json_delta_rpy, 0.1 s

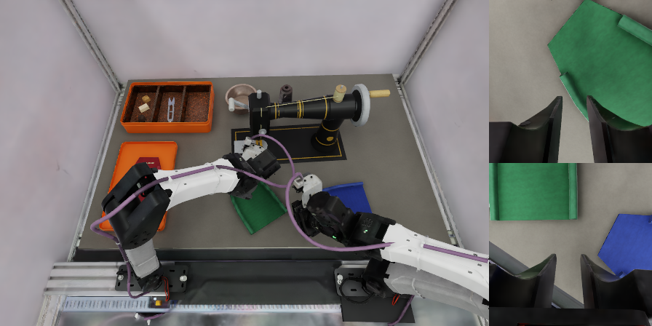R 158 -111 73, 54 44 -71, 53 -84 -12, 28. L 258 77 50, 48 16 -86, -18 -95 -27, 28. Camera -100 10 858, 49 4 -87, 2 -100 -4

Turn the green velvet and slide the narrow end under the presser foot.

{"right": {"position": {"x": 11.3, "y": 6.2, "z": -1.6}, "rotation": {"roll": -0.3, "pitch": 1.1, "yaw": -0.6}}, "left": {"position": {"x": -7.3, "y": 2.2, "z": -0.5}, "rotation": {"roll": -3.1, "pitch": -3.8, "yaw": 5.8}}}
